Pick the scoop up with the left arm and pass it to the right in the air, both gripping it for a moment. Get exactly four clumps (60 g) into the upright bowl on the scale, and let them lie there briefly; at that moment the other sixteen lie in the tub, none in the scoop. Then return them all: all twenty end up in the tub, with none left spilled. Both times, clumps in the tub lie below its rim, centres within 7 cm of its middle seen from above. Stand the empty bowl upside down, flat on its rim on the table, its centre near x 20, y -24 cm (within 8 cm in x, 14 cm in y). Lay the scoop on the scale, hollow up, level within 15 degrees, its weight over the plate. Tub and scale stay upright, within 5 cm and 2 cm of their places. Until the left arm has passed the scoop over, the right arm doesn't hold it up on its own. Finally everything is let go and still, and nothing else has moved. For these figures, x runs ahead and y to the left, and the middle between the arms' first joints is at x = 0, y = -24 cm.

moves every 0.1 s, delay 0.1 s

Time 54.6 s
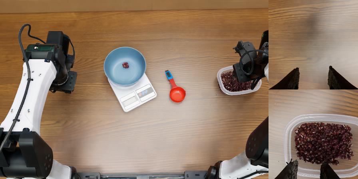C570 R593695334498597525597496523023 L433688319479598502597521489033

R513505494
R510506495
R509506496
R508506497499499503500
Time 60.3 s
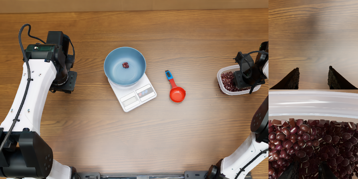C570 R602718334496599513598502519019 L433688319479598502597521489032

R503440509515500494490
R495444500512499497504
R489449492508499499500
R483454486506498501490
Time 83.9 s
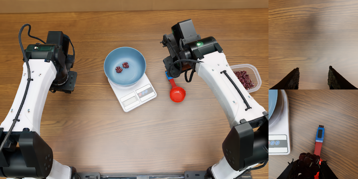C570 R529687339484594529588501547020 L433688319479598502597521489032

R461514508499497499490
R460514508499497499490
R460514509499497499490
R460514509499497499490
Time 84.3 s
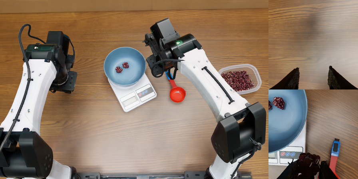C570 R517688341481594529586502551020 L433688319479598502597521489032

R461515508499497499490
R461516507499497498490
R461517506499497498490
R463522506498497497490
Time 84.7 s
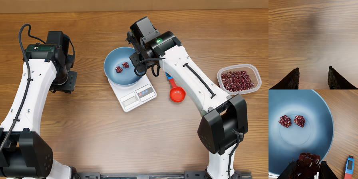C570 R500688345477593530582502557020 L433688319479598502597521489032

R465527505496497496490
R478537503494499494490
R489542501493500493490
R498542500493500493490
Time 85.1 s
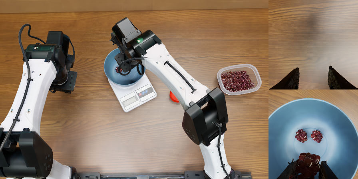C570 R489693346477593527580502560020 L433688319479598502597521489032

R501532501495500494490
R501528500496500495490
R501526499496500495490
R502527499496500495490
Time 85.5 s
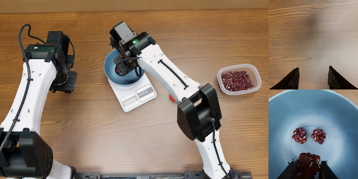C570 R489699346480595524580502560020 L433688319479598502597521489032

R502528499496500495490
R502527498495500495490
R502527498496500495490
R502527498496500495490
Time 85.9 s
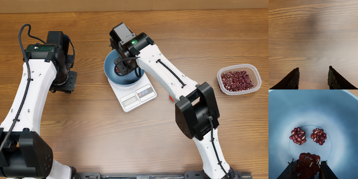C570 R489703346481596522580502560020 L433688319479598502597521489032

R503527498496500495490
R502525498496500495490
R502523498496500496490
R502519498497500496490
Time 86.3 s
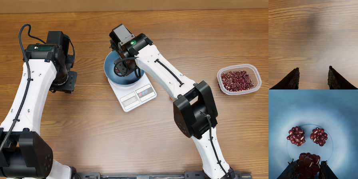C570 R489705346482596521580502560020 L433688319479598502597521489032

R502517498497500496490
R502516498497500496514
R502517498497500496513
R502515498498500497508
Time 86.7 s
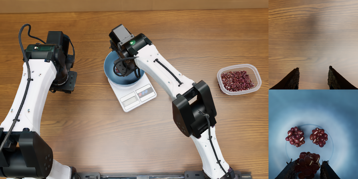C570 R489706346483597520580502559027 L433688319479598502597521489032

R502510498
R501504499
R501503499
R501503499
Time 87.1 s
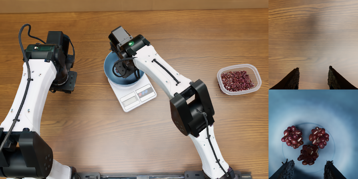C570 R489709346485597519580501559031 L433688319479598502597521489032

R501503498
R501503498
R501503498
R501503499
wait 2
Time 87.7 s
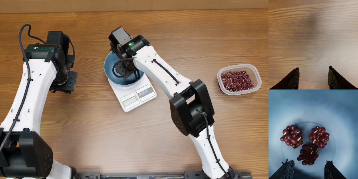C570 R489709346485597518580501559031 L433688319479598502597521489032

hold
R499485501502500502500
R498470502505500504500
R500457502507500506500
R502444503510500508500
R513438502510502508500
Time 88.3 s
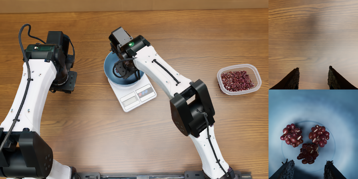C570 R490708345485597519580501559031 L433688319479598502597521489032

R524440501509503507500
R534454499506504505500
R542466500504505503500
R545475500502504502500
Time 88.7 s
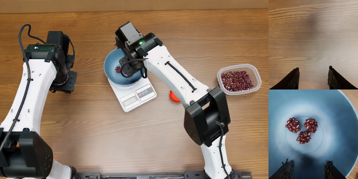C570 R496696344482595525582501557031 L433688319479598502597521489032

R544478498502503502500
R543478497503503502500
R542478497504502503500
R541479496504502503500
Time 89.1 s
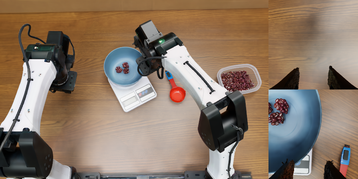C570 R511695343486596525586500551031 L433688319479598502597521489032

R542481496503502503500
R541484496502502503495
R541485496503502503495
R540486495503501503500
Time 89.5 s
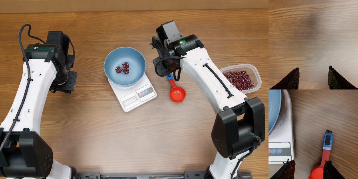C570 R526695341488596524589499546028 L433688319479598502597521489032

R540485495503501502500
R539485496503501502500
R539486496503501502500
R540487495503501503500
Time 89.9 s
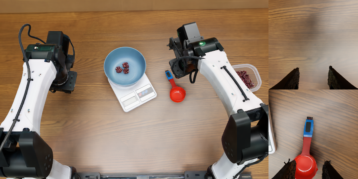C570 R540696339490597524591499541027 L433688319479598502597521489032

R540488495504501503500
R539487495504501502500
R538488495504501502500
R538488495503501502500
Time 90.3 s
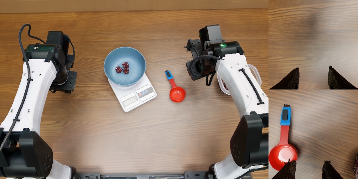C570 R553697338492597523593499536027 L433688319479598502597521489032

R539489495503501502500
R539489495503501501495
R539489494503500501495
R539489494503500501500
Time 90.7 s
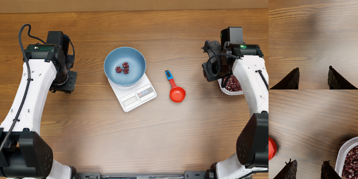C570 R569698336494597523595499530024 L433688319479598502597521489032

R539489493503500501500
R538490493503500501500
R538492493502500501500
R523492495
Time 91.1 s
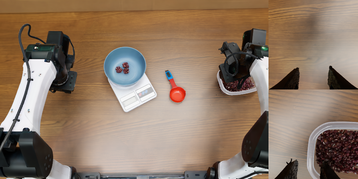C570 R583698334496597523597498525023 L433688319479598502597521489032

R521493496502499502500
R521494498502499502500
R523494498502500502500
R516494500
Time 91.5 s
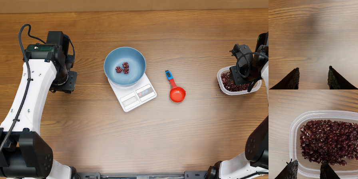C570 R591698332497597523597498523023 L433688319479598502597521489032

R512493503
R511492504502499502500
R514491504
R513490505503500501500
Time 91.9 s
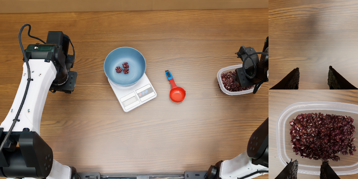C570 R596699330497598521598498522023 L433688319479598502597521489032

R511490505504499501500
R510490505504499501500
R511490505503499501500
R511491506503499501500
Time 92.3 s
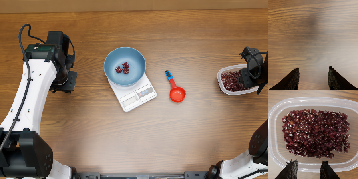C570 R598699330497598521598498521023 L433688319479598502597521489032

R508490506504499501500
R505490506504499501500
R503489506504499501500
R503489506504499501500
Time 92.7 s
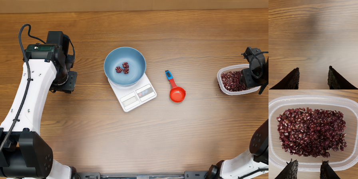C570 R600700330497598521598498521023 L433688319479598502597521489032

R503489506504499501500
R503489506504499501500
R502491506503499501500
R501494503
R500497501
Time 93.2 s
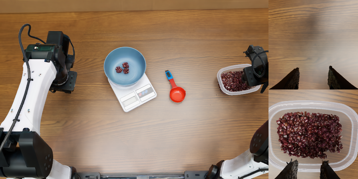C570 R601698331497597523598498521023 L433688319479598502597521489032

hold
hold
hold
R499502515506500498500
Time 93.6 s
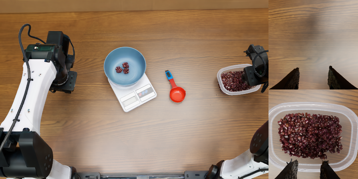C570 R601697331496597524598499522023 L433688319479598502597521489032

R499505529511500496500
R496517528508500497500
R491533515
R488550500491501504500
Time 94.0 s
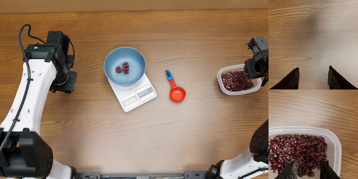C570 R604696341501593537597490522023 L433688319479598502597521489032

R489556491486501506500
R491554488486501505500
R491550487487501505500
R490544487488501504500
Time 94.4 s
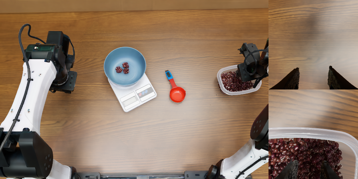C570 R602710341497596527597497522023 L433688319479598502597521489032

R490542486488501504500
R491531488491501503500
R492520491494500502500
R493512493496501500500
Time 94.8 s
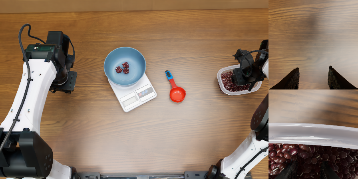C570 R601720339493598519597503522023 L433688319479598502597521489032

R494510493497501500500
R494510493497501500500
R494510493497500500500
R495508494497500500500
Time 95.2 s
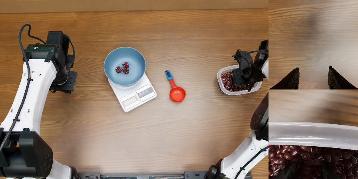C570 R601720339493598518597503522023 L433688319479598502597521489032

R497506495
R498506495
R498505495498500500508
R498505496498500500508
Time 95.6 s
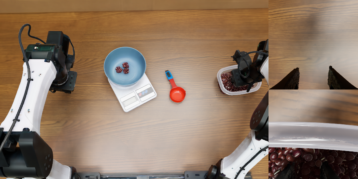C570 R600721338493598518598503522024 L433688319479598502597521489032

R497504495498500501505
R496504495
R496504497
R496503497
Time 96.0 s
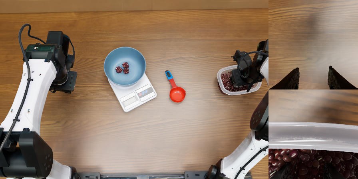C570 R601722338494598518598502521030 L433688319479598502597521489032

R497500498
R497497499500499501500
R498497499500499501482
R498497499500499501482
R500497500500500500490
R502497500501500499493
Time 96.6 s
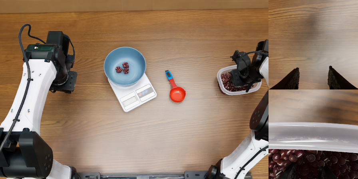C570 R600722338493598517598503522019 L433688319479598502597521489032

R502497500501500499493
R502497500501500499493
R503484502504500498490
R504471505507500496490
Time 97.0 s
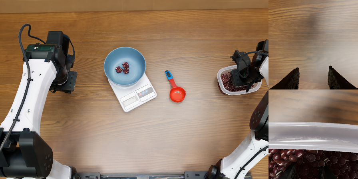C570 R600722338493598517598503522019 L433688319479598502597521489032

R505460508511500495504
R508449514514500494500
R508440515516500493490
R507437512516500493490
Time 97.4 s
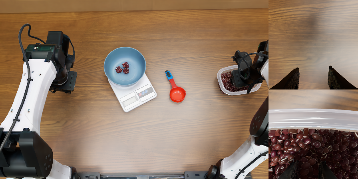C570 R599716336494598520598502522019 L433688319479598502597521489032

R502443502511501495504
R497450491506501497500
R494455485503501498490
R494457485502502499490
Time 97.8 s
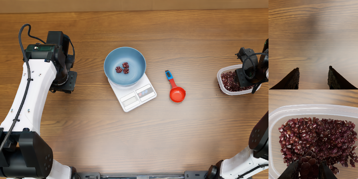C570 R597705332495598521598501522019 L433688319479598502597521489032

R498464494505502498504
R503472506507502497500
R506477511508501496490
R506479511508501496490
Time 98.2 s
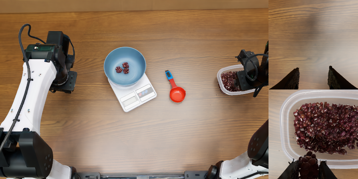C570 R594700327493598518598503521019 L433688319479598502597521489032

R506479511508501496504
R506479511508501496500
R506480511507501497490
R505484510506501497490
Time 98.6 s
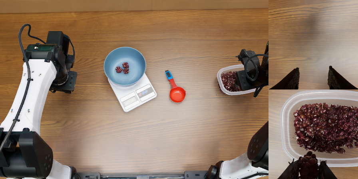C570 R594699327494598519598502521019 L433688319479598502597521489032

R504489508505501498504
R503493505503500499500
R501496503501500500490
R501498502
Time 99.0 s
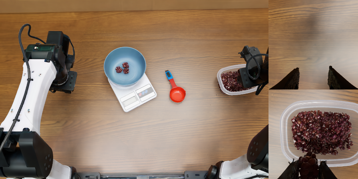C570 R595695329497597524598498521019 L433688319479598502597521489032

R500501500500500500504
R500502498
R500503498499500500490
R500503498
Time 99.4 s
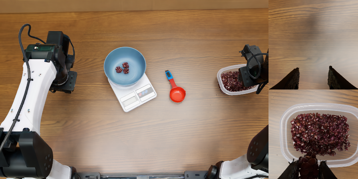C570 R596694330497597525598498521019 L433688319479598502597521489032

R500503498499500500504
R500503498
R500503498499500500490
R500502498
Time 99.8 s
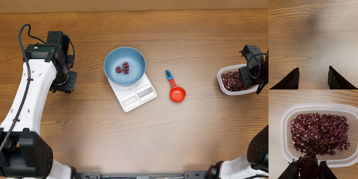C570 R596694330497597525598498521019 L433688319479598502597521489032

R500502498499500501504
R485501501499499501500
R470499504500497501490
R459498506500496501490
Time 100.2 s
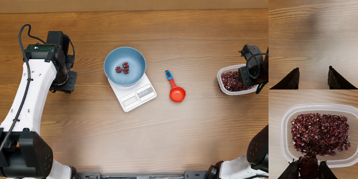C570 R594694330497597525598498522019 L433688319479598502597521489032

R456496506501496502504
R458495506501497502500
R460496505501498501500
R460495505501498501490
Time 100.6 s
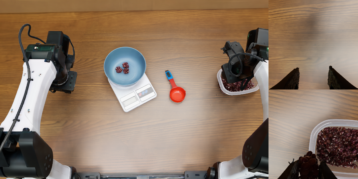C570 R579693333493597525596499529019 L433688319479598502597521489032

R459494506501498501490
R461493507502498501504
R460492509502498501500
R460490512503498501490
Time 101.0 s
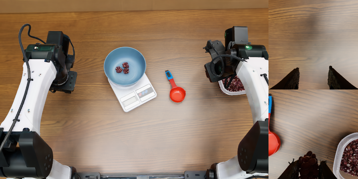C570 R565693334491597524594500534019 L433688319479598502597521489032

R461489514503498501490
R460493514502498501504
R459497513501498501500
R460502512499498501490
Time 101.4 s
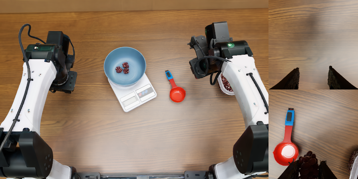C570 R552689337489596527592500539019 L433688319479598502597521489032

R460503512499498501490
R459503513500498501504
R460503512500498500500
R458504512500498500490
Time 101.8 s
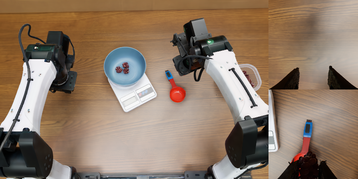C570 R538689340486595527590501544019 L433688319479598502597521489032

R458504513500498500490
R459505512499498500504
R459506511499498500500
R459507511500497500490
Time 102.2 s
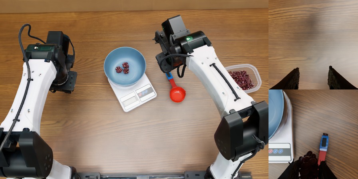C570 R524689344484595528588501548019 L433688319479598502597521489032

R460508511500497500490
R459509510500497500504
R458509511500497500500
R458509510499497500490
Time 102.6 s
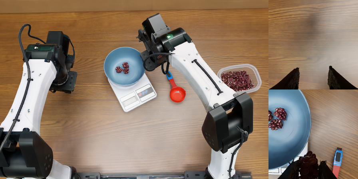C570 R510690347482594528585501552019 L433688319479598502597521489032

R458509510499497500490
R457510511500497500504
R458510511500497500500
R461520509498497498490
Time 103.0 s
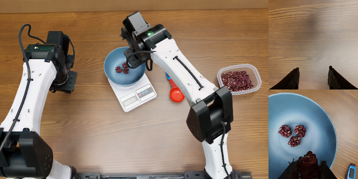C570 R496691350479594528583502556019 L433688319479598502597521489032

R464529508497497497490
R471532507497498497504
R484540503495499495500
R494545501493500494490
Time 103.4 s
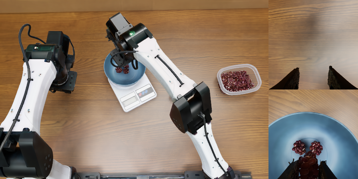C570 R485697352480595524580502560019 L433688319479598502597521489032

R499547500493501494490
R500536500495501495504
R500523500497500497500
R499513501498500498490
